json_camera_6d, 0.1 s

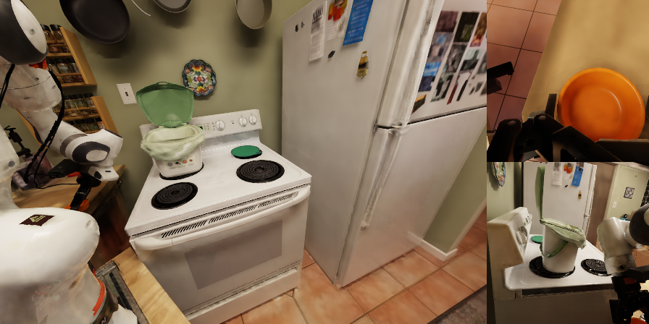R -685 184 646, -50 87 4, -50 -33 80, 88. Camera 394, -9 -90 -42
{"arm": {"position": [-0.685, 0.184, 0.646], "rotation": [-0.710, -0.376, -0.595, -0.499, -0.327, 0.802], "gripper": 0.088}}

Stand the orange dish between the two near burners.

{"arm": {"position": [-0.683, 0.187, 0.644], "rotation": [-0.727, -0.368, -0.580, -0.483, -0.326, 0.812], "gripper": 0.088}}
